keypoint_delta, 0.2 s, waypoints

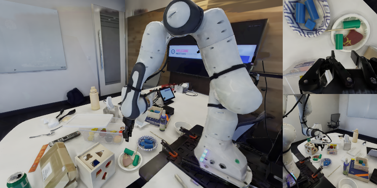R -62 526 636, 0 100 0, -28 0 -96, 46. Camera 658, 1 34 94, 100 -3 0

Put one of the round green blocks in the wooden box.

R490499498500500494504500502
